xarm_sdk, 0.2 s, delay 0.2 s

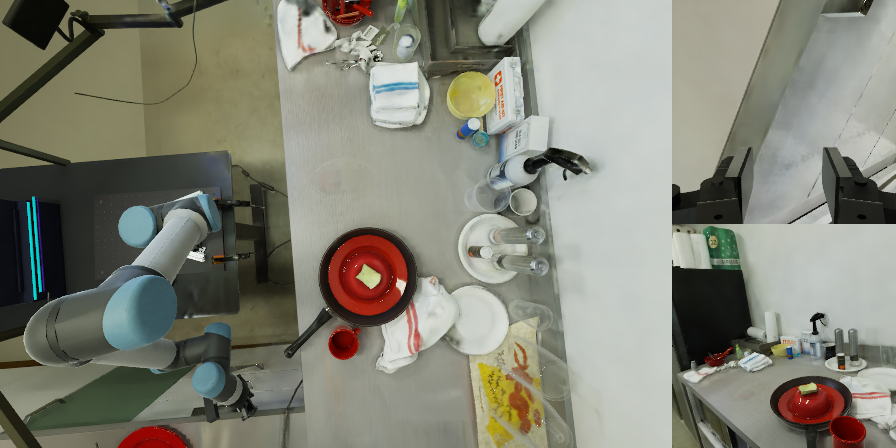R 239 -579 12, 13 -60 -79, -39 70 -60, 35. Camera 555 -81 1046, 0 6 -100, 100 -7 0
arm.set_servo_cartesian([239.4, -578.6, 11.8, -142.5, -8.3, -156.9])
arm.set_gripper_position(350)

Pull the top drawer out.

arm.set_servo_cartesian([140.0, -577.6, -15.3, -136.3, -1.6, -175.5])
